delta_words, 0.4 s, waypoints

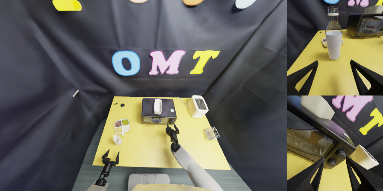R 260 844 376, 3 10 99, 83 -56 3, 59. L -263 917 160, 16 20 96, 99 0 -17, 89. Base. Camera 995, 0 75 66, 100 0 0

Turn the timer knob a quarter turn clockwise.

R right 19 down 6 away 7 tipaway 3 tipright 16 open 1 L left 1 tipaway 0 open 1 B500500500
